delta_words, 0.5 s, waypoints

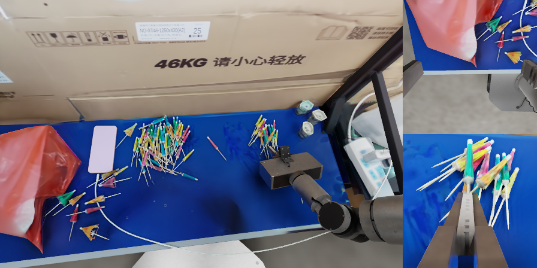R 274 722 255, -16 65 74, 98 0 22, 0. L -398 493 75, -1 100 2, 99 0 11, 78. Camera 772, 7 92 38, 100 -8 0

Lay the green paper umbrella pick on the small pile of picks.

R down 4 away 5 tipaway 0 close 1 L right 0
